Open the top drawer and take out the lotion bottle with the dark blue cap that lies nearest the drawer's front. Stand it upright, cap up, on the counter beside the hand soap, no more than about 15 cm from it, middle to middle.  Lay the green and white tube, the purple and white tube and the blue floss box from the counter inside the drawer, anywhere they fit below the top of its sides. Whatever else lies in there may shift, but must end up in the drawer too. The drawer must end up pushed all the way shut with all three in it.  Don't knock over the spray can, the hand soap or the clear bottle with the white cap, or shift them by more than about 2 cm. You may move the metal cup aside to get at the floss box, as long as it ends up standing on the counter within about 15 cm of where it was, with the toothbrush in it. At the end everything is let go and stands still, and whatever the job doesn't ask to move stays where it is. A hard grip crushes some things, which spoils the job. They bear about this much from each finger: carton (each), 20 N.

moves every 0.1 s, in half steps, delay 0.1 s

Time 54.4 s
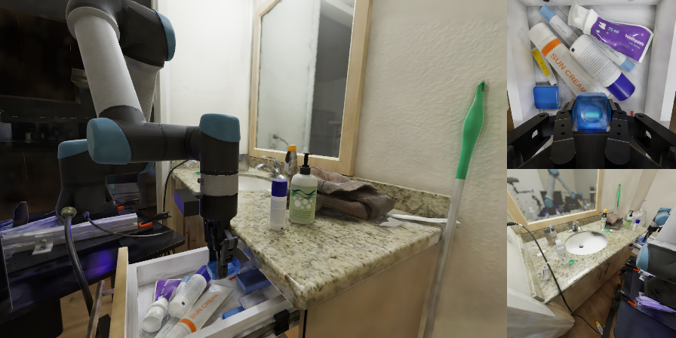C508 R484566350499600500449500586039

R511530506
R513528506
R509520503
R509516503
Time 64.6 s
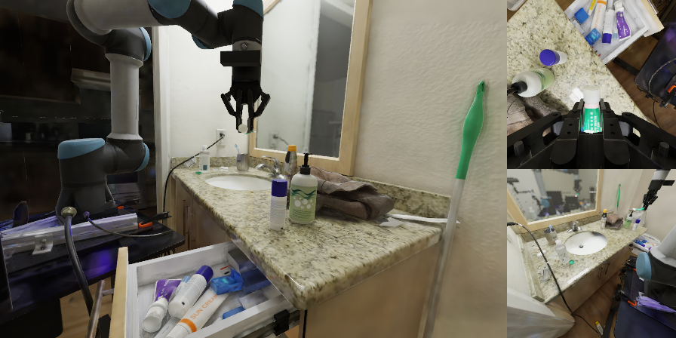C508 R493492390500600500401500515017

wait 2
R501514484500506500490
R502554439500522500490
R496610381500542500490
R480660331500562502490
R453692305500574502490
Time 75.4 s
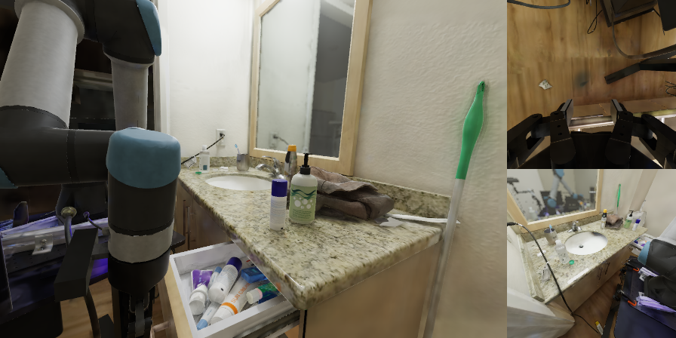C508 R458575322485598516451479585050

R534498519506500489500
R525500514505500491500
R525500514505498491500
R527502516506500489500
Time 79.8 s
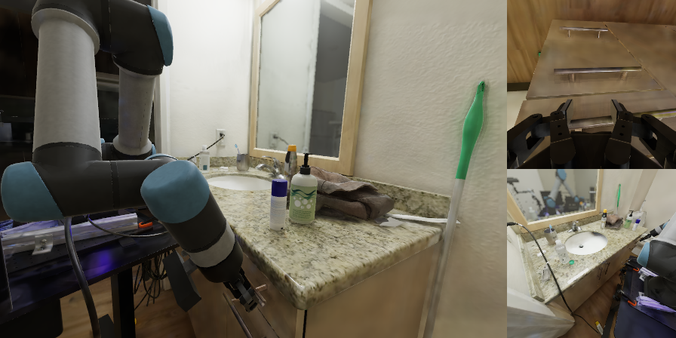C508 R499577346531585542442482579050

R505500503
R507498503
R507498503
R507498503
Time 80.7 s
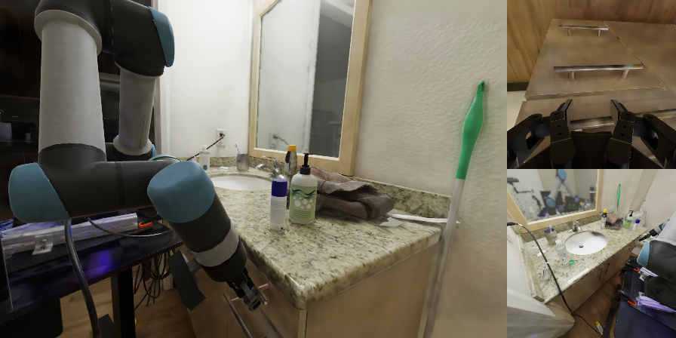C508 R500577346531585542442481579050

R507496503
R507496503
R507496503
R507496503
R507496503
R507496503
R482470489
R457442473
R441416463500498498515
R443410465500500498515
R444406467500500498525
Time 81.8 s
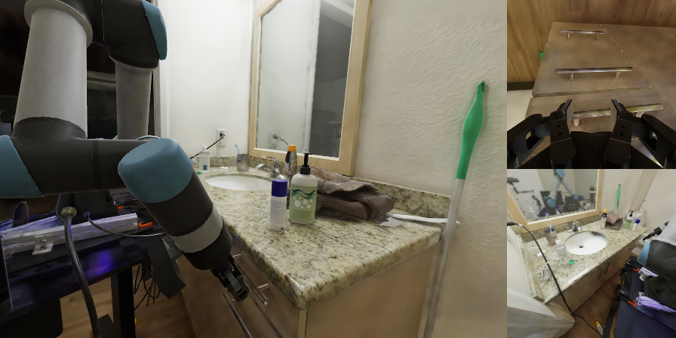C508 R491565342531585543441481579061

R443406465500500498514
R442406465500500500520
R443406463498500500511
R462438476498500500510
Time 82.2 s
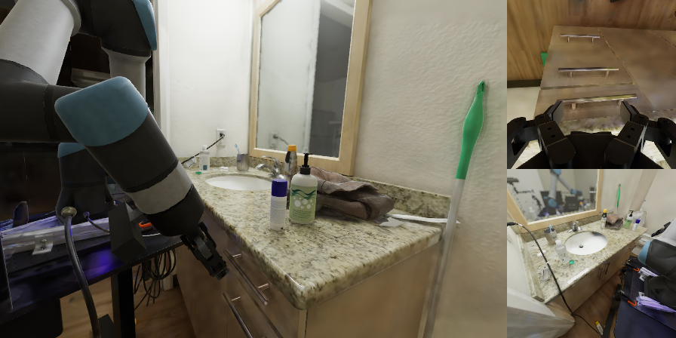C508 R481549336531585544442481579084

R484470487
R497496496
R497496496
R497496496
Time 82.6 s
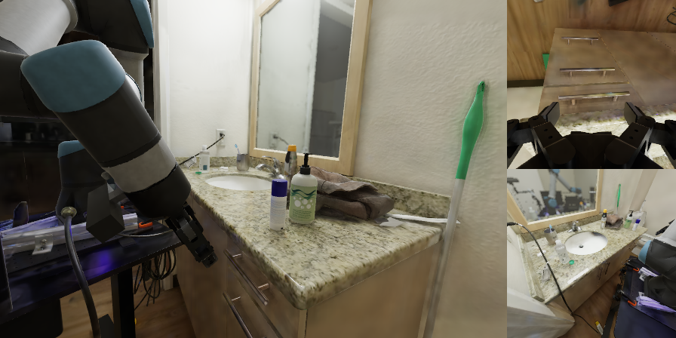C508 R479546335531585543441481579085

R497496496
R498498498
hold
hold
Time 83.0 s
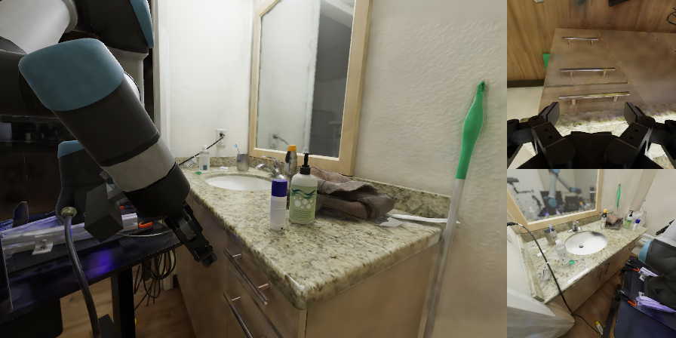C508 R479546334531585543441482579085

hold
hold
hold
hold
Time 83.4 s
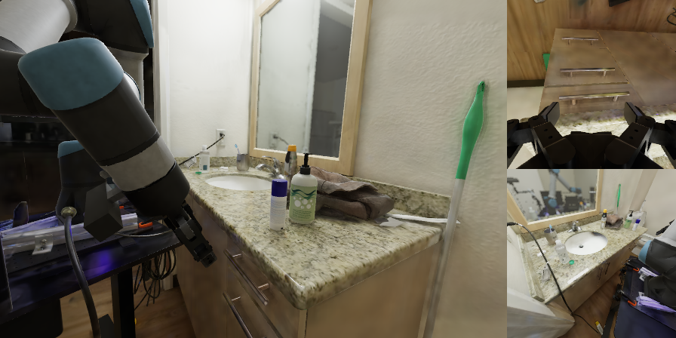C508 R479545334531585543441482579085

hold
hold
hold
hold
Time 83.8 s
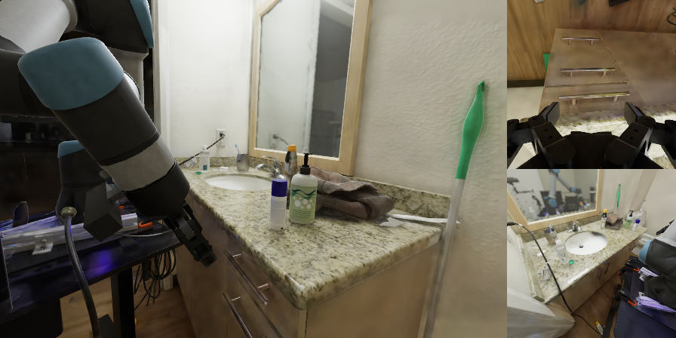C508 R479545334531585543441482579085

done
